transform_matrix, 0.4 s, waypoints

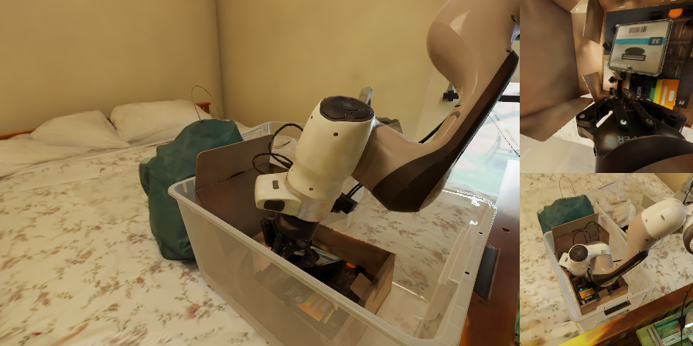R 442 493 52, 30 3 -95, -95 -10 -31, 10. Camera 168 783 441, 68 -60 -42, -66 -75 -1
matrix: 0.110 -0.946 0.304 0.442 -0.994 -0.105 0.032 0.493 0.002 -0.306 -0.952 0.052; gripper: 0.010

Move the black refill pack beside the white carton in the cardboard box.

matrix: 0.115 -0.960 0.256 0.445 -0.993 -0.111 0.030 0.492 -0.001 -0.257 -0.966 0.033; gripper: 0.002
